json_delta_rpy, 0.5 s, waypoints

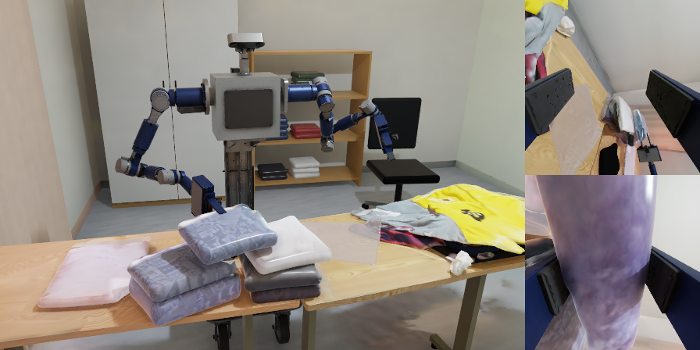R 544 -202 235, 91 37 -20, 19 6 98, 52. L 299 567 347, 92 -25 -31, 19 -41 89, 72. Camera 1789 -367 848, -91 23 -34, 24 97 0

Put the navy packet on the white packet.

{"right": {"position": {"x": 30.4, "y": 140.0, "z": 4.4}, "rotation": {"roll": -0.8, "pitch": 6.7, "yaw": -3.1}, "grip": 0.30}, "left": {"position": {"x": 0.1, "y": 0.0, "z": 0.1}, "grip": 0.85}}
